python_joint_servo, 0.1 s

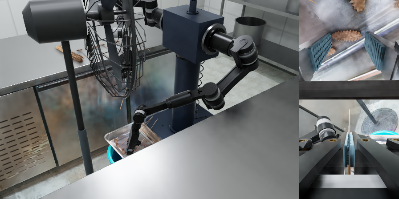R joints -9 29 -120 82 33 51, 417 -30 741, 40 68 -61, 31 -73 -61, 1. L joints 34 94 -32 117 -48 -13, 507 89 343, 24 -12 -96, 51 86 2, 50. Camera 1024 1099 1522, -46 -69 -56, -83 56 0
right.servo_j([-0.161, 0.507, -2.096, 1.431, 0.575, 0.885])
right.gripper.move(0.001)
left.servo_j([0.596, 1.642, -0.561, 2.048, -0.834, -0.230])
left.gripper.move(0.050)

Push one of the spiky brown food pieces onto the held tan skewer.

right.gripper.move(0.000)
left.servo_j([0.596, 1.641, -0.562, 2.046, -0.834, -0.226])
left.gripper.move(0.041)
